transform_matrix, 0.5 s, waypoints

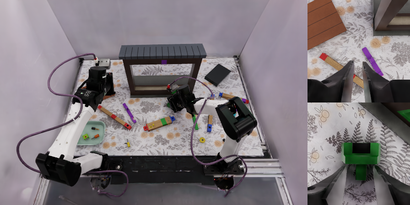R 358 -76 22, 55 45 -71, 63 -77 -1, 39. L 330 251 259, 81 -1 -58, -1 -100 1, 14. Camera -179 23 949, 51 2 -86, 0 -100 -2
right matrix: 0.548 0.635 0.545 0.358 0.445 -0.773 0.453 -0.076 0.709 -0.005 -0.706 0.022; gripper: 0.039
left matrix: 0.582 -0.009 0.813 0.330 0.000 -1.000 -0.010 0.251 0.813 0.005 -0.582 0.259; gripper: 0.014

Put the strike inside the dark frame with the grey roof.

right matrix: 0.556 0.620 0.554 0.359 0.438 -0.785 0.438 -0.078 0.707 -0.001 -0.708 0.046; gripper: 0.000
left matrix: 0.581 -0.008 0.814 0.330 0.000 -1.000 -0.010 0.251 0.814 0.006 -0.581 0.259
